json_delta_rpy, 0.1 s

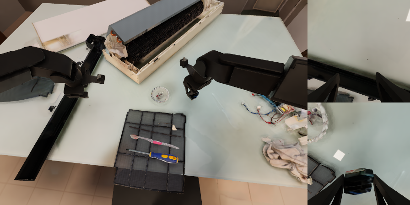R 563 -143 90, 4 6 -100, 59 -81 -3, 47. L 544 305 116, 22 1 -98, -97 -5 -22, 60. Base. Camera 216 27 582, 50 0 -87, 0 -100 0

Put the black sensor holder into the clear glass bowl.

{"right": {"position": {"x": 1.2, "y": 13.7, "z": 0.9}, "rotation": {"roll": -0.4, "pitch": 0.3, "yaw": 0.1}, "grip": 0.41}}
